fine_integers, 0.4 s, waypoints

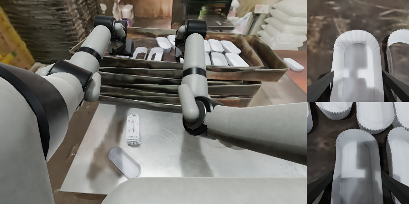R 710 -90 253, 68 -10 -73, -14 -99 0, 62. L 752 199 254, 68 -10 -72, -15 -99 -1, 64. Base. Camera 63 60 606, 71 1 -71, 0 -100 -1
71011,-8953,25309,28651,-2046,11347,6151,75206,19889,25362,28652,-2140,11451,6372,0,0,0

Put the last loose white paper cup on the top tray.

71098,-9053,25608,28632,-2078,11382,6320,75205,20036,25418,28652,-2140,11451,6470,-29,6,0
